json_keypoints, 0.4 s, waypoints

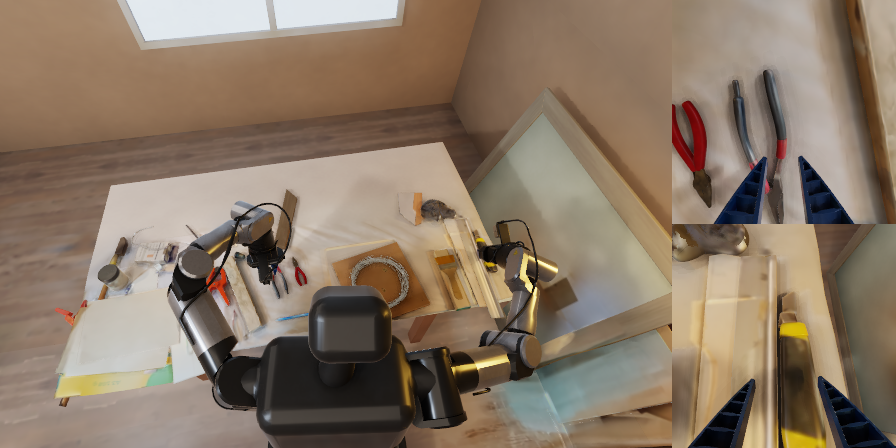R 488 -561 47, 63 5 -77, 9 -100 1, 53. L 413 229 61, -20 -4 -98, -22 98 0, 25. Camera -154 -12 1177, 57 0 -82, -2 -100 -2
{"right": {"points": [412.0, -567.0, 139.9, 484.7, -525.0, 46.7, 490.9, -597.3, 47.3]}, "left": {"points": [437.5, 233.8, 178.1, 408.5, 250.8, 60.7, 418.3, 206.4, 60.7]}}

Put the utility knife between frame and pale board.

{"right": {"points": [420.9, -575.3, 139.9, 494.0, -532.4, 47.3, 500.2, -606.3, 47.6]}, "left": {"points": [437.3, 233.5, 178.2, 408.2, 250.6, 60.8, 418.1, 205.9, 60.8]}}
